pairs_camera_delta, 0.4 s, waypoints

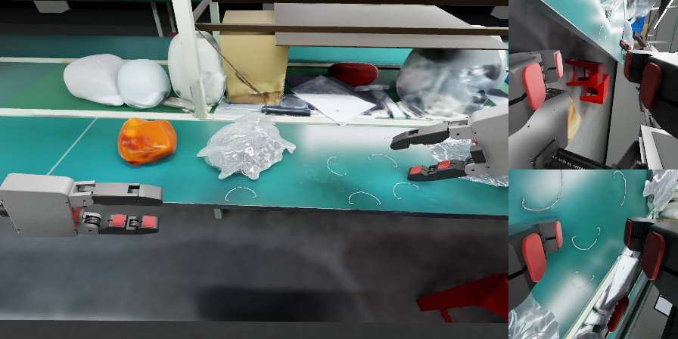R 467 -33 747, -61 16 77, -58 -75 -31, 106. L -259 110 632, 93 9 37, 33 -66 -67, 106. Base. Head 0 46. Camera 580, 0 -69 -72

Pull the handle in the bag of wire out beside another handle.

R: position x=+0 y=+2 z=-2 rotation rx=+0.4 ry=+0.1 rz=-0.5 grip=-1 | L: position x=+0 y=+0 z=+0 rotation rx=-0.1 ry=+0.0 rz=+0.0 | base forward=+0 left=+0 turn_left=+0.0
